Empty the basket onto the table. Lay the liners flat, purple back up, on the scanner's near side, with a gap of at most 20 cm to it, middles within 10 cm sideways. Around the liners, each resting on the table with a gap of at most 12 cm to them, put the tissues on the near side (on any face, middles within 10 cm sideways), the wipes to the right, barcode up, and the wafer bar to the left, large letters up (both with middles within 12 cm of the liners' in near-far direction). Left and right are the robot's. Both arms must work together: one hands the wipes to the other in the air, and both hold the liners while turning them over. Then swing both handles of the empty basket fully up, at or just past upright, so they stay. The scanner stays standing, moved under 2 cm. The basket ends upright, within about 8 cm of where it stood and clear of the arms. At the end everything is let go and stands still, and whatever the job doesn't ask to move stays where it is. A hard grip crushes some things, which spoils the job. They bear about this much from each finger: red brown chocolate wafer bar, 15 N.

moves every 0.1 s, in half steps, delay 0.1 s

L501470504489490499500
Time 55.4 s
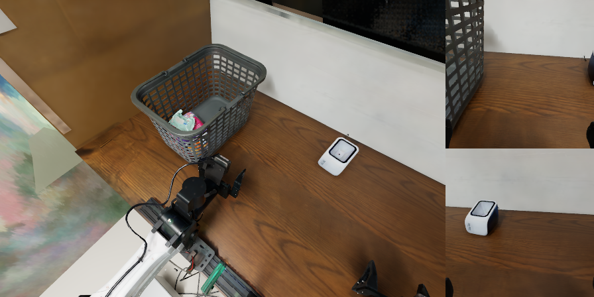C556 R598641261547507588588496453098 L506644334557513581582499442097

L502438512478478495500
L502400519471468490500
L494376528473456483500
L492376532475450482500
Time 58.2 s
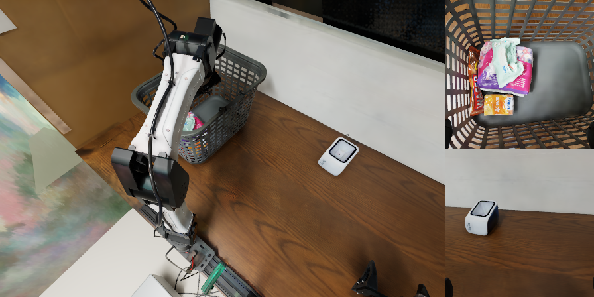C556 R598641261547507588588496453098 L473608374473583550572483567097

L481498521498486494500
L483496517499488496500
L483494517499488496500
L483496517497488497500
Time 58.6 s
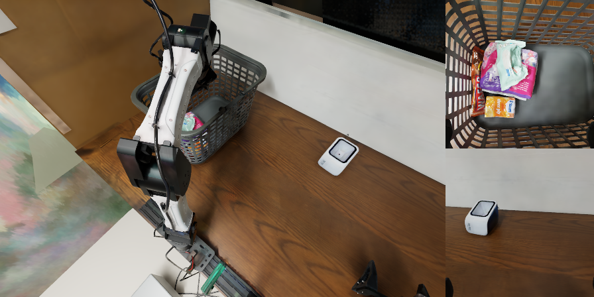C556 R598641261547507588588496453098 L471609376472585545568484571097

L484496518497488497500
L487496516500490497500
L490494510503494497500
L494492505504496499500
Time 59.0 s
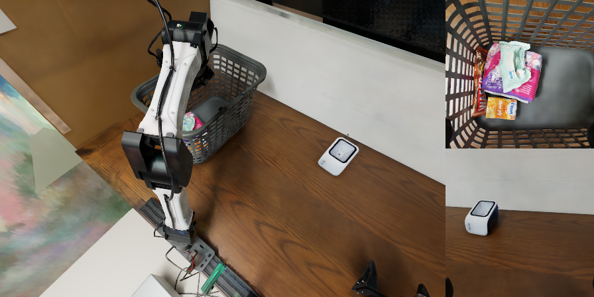C556 R598641261547507588588496453098 L469610378471586542566486574097

L494490505
L494490505
L494490505
L494490505
L497492505
L498496504
hold
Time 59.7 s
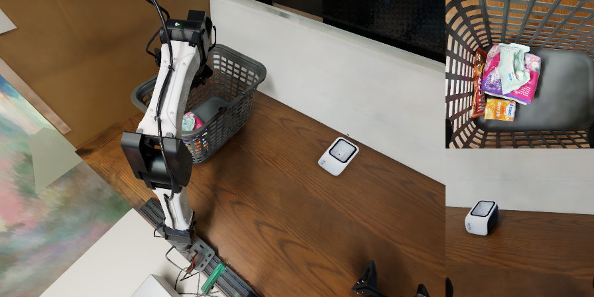C556 R598641261547507588588496453098 L469609378471585543565484575097

hold
hold
L494528512497498503500
L490556523494496502500
L486576521488496504500
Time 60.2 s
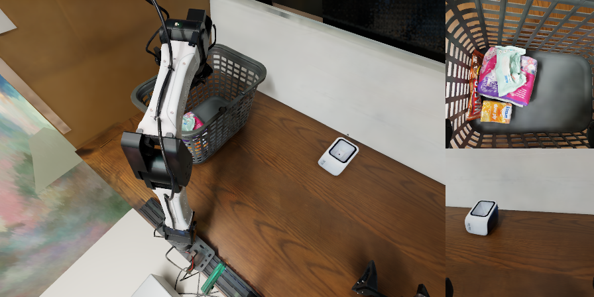C556 R598641261547507588588496453098 L468610381471584546564481575097

L484596518482496507500
L485598517483496508500
L484592513485496510500
L483592511483496511500
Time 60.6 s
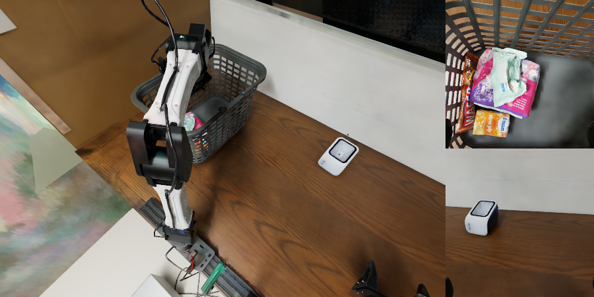C556 R598641261547507588588496453098 L467623386469586541562486577097

L479594512484496513500
L479590509486496511500
L474594506485498510500
L473590504488498507500
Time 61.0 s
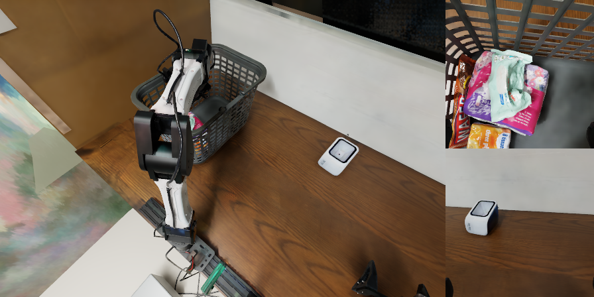C556 R598641261547507588588496453098 L465635391465586538561490579097

L471588503487498506500
L479568493487500506500
L486560488487502506500
L492556486488504504500
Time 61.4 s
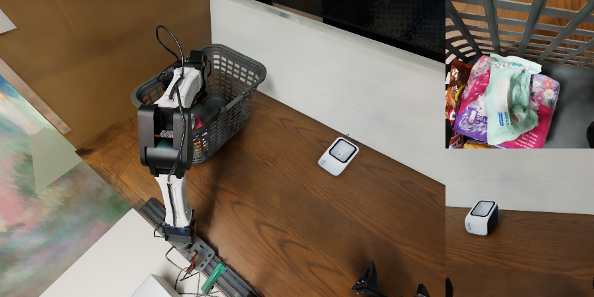C556 R598641261547507588588496453098 L461644393464586536559491580097

L492558486488504504500
L493556485488504504500
L493550485490504503500
L495544484490504503500
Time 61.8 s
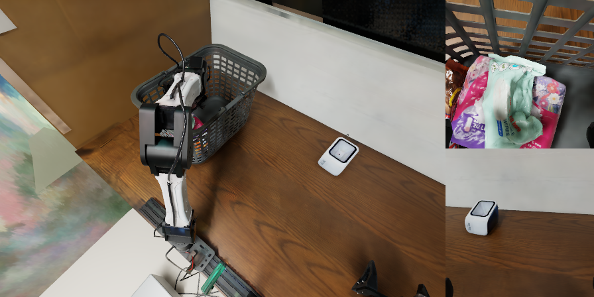C556 R598641261547507588588496453098 L460649393464586536559491580097

L495544484490502503500
L496544485490502503500
L495546484490502503500
L496540483488502502500
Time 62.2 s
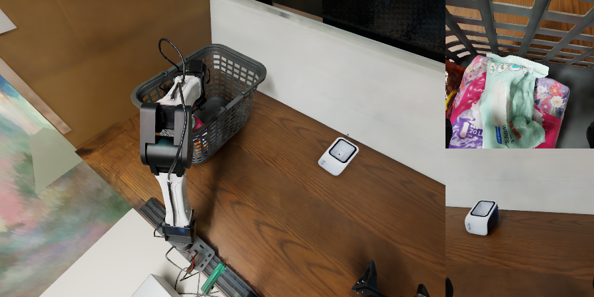C556 R598641261547507588588496453098 L460652394464586536559491580097

L495534481487502503500
L496528483490504503500
L499526483490504503500
L499524483490504503500
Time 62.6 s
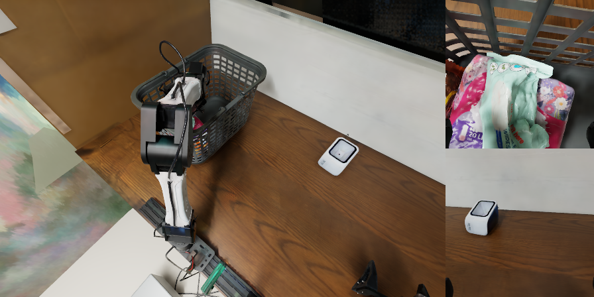C556 R598641261547507588588496453098 L460653394463586536559492580097

L499524483491504502500
L499520486491502502500
L498512491
L500504497
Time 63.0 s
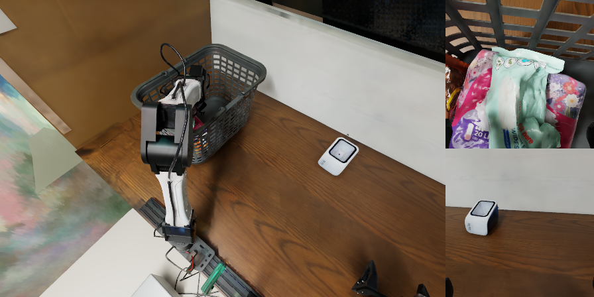C556 R598641261547507588588496453098 L460656392463587533560495580097

L500502497
L500502497
hold
hold
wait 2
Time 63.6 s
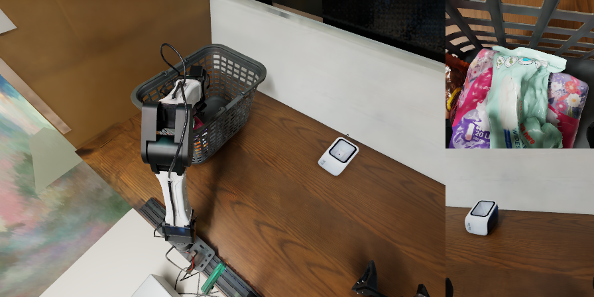C556 R598641261547507588588496453098 L460656392463587532560496580097

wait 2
L500518500
L500532500
L500540500
L500528500
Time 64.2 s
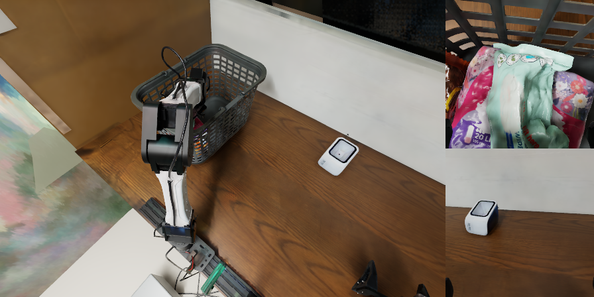C556 R598641261547507588588496453098 L459660391463587531560497580097

L501520502
L501516504
L501520504
L501520504
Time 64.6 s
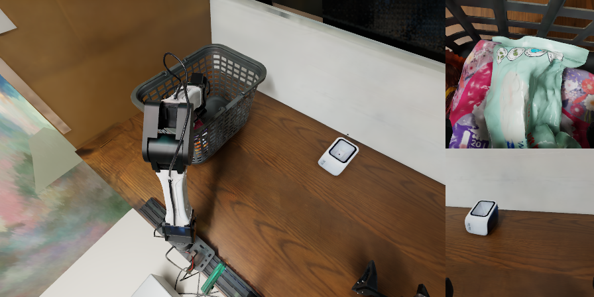C556 R598641261547507588588496453098 L459664391463587531560497580097

L500520503
L500518503
L501516502
L501512504
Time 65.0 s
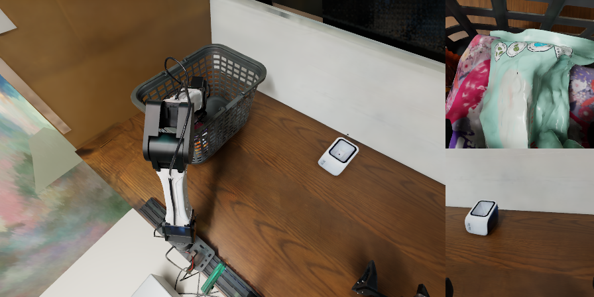C556 R598641261547507588588496453098 L459666391463587531560497580097

L501506504
L501504504
L503504503
L501504504
L503504503
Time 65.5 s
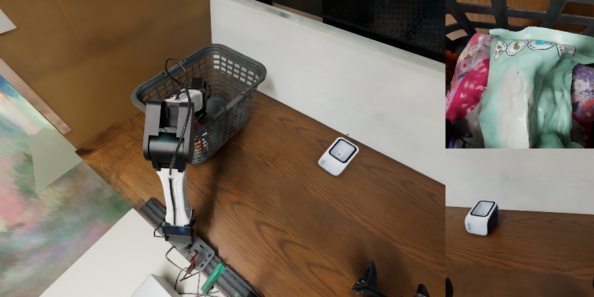C556 R598641261547507588588496453098 L459667391463587532560497580097

hold
hold
L502502499500502500460
L502502499500502500460
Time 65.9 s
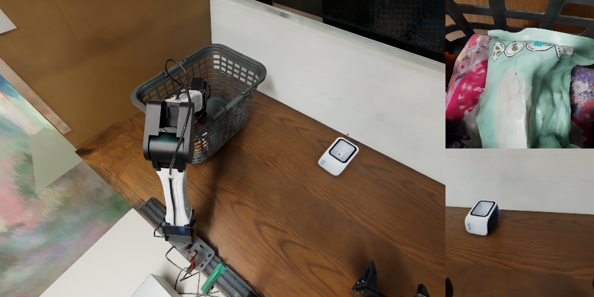C556 R598641261547507588588496453098 L459667392463587533560495580076

L501502494498502501477
L502502496499500498493
L500500497499500498494
L500500497500500500495
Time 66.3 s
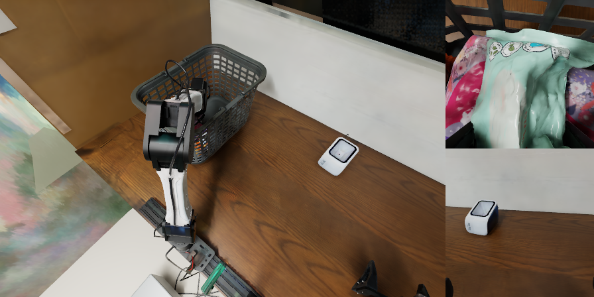C556 R598641261547507588588496453098 L459668392462587533560496580059

L502500499500502500495
L502500499500500500505
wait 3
R496496508499498508500 L506470501501502494500
R491492518499494518500 L511440501502506490500
R488482523502492524500 L519410508506508485500
R493462516507496515500 L519414521513508484500
R491450518510496515500 L525392534524508478500
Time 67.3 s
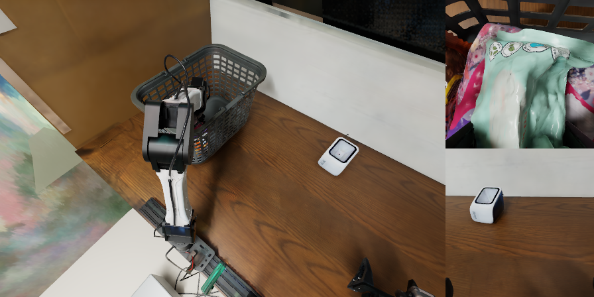C556 R597645263543517589590503456098 L461666387466590527561500579059

R489452522509496518500 L527378530526510474500
R490450526509494524500 L531362529527512470500
R494454518509498518500 L525382531525510477500
R492452519509496518500 L530386525527510476500
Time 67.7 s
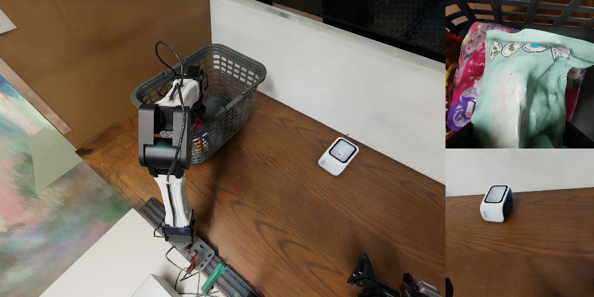C556 R596643266539522589590514458098 L465653389479592532564489576059

R489452524509494521500 L535388515524514473500
R487454528507492525500 L539376510526514469500
R482456532510490528500 L542362510531516468500
R479454532508488529500 L548360505531518465500
